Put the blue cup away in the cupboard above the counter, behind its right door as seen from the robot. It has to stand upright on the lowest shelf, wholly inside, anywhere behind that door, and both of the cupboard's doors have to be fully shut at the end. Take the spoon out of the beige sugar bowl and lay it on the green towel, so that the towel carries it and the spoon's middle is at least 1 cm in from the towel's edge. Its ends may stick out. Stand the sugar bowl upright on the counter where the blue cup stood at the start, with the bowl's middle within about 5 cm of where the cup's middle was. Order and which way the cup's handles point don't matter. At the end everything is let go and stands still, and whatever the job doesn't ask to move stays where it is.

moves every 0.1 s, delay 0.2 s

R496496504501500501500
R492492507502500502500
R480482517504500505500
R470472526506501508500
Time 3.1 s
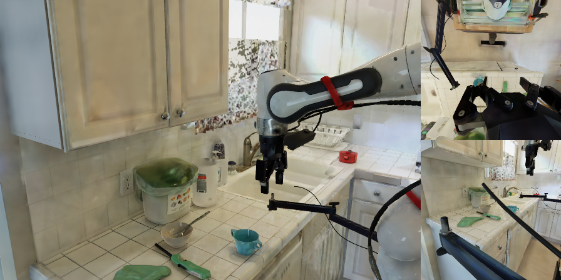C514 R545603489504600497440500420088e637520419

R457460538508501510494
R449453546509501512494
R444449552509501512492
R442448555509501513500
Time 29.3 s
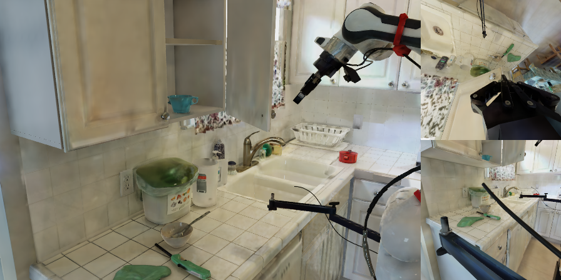C514 R570542537440579514476499403000e656527424

R469499535
R478500524
R488499516
R495498511500502503500
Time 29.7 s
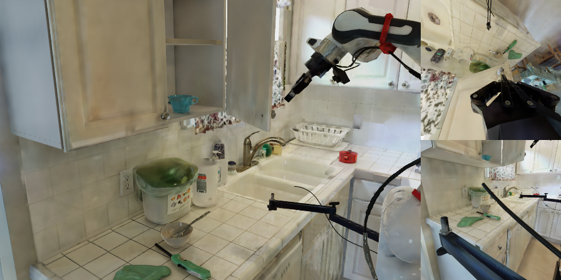C514 R562542546439578513481501402000e652524432

R498498508500502504500
R499499506499501504500
R498500505499501504500
R497501504500501503500
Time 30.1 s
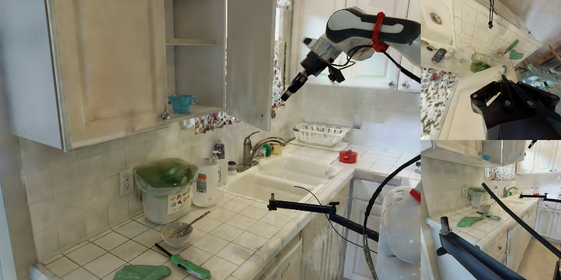C514 R562541547439578513480501402000e650523433

R497501503
R497502501
R498503499
R499503499
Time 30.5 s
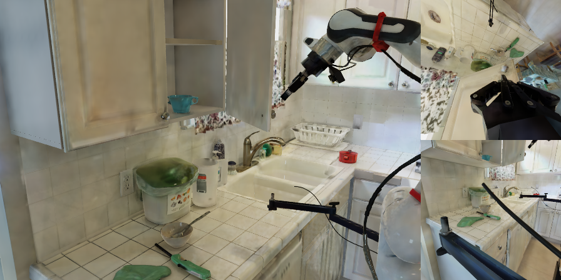C514 R561541549438577514479500402000e650523434

R500502498
R500502498
R500501498
hold
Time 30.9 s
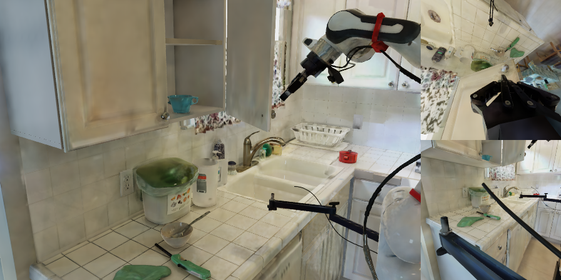C514 R561542549438577514479500402000e650523434

R501499498
R501499498
R501499498
hold
hold
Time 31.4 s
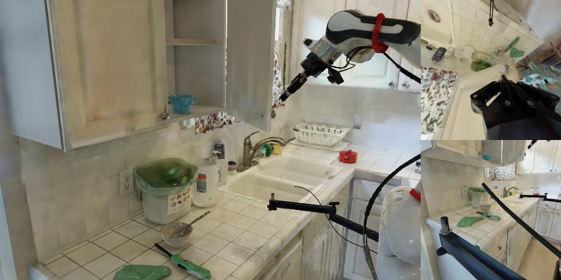C514 R561542549437577514479500402000e650523434

hold
hold
hold
hold
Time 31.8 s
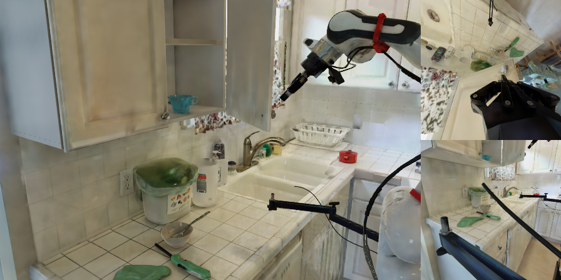C514 R561541548437577513480500402000e650523433

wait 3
R495500498
R488500496
R478500491
R470501488499502500500
R461501485498504500500
R456501484498506500500
R445501484498508500500
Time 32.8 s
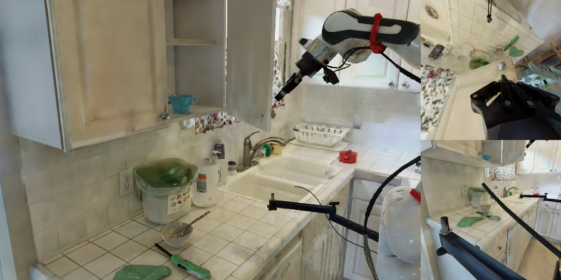C514 R552541544437577514479501402000e648523433

R435502483498510500500
R427502485498512500500
R423503489498513500500
R422503496498513499500
